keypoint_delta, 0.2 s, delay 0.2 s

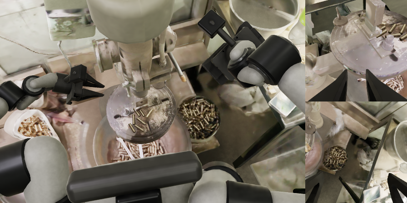R 174 584 404, -10 80 59, 70 -37 61, 89. L -158 777 401, 88 47 4, -1 11 -99, 25. Camera 1203, 0 91 42, 100 0 0

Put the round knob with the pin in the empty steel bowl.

R500500500503498503497502497 L524501508505493508501498499
